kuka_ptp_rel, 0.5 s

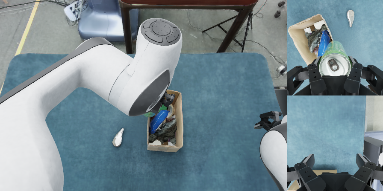R joints -9 -33 -13 -150 -8 118 31, 340 -394 291, -1 -1 -100, -100 3 1, 85. L joints 0 3 -33 -116 3 118 125, 472 -55 295, 1 1 -100, 41 91 2, 54. Camera 247 -31 863, 39 0 -92, 1 -100 0

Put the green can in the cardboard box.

L: PTP_REL {A1 -2.92, A2 -1.28, A3 -2.78, A4 0.82, A5 -0.92, A6 -1.81, A7 -5.35}
L: GRIP(14.3)
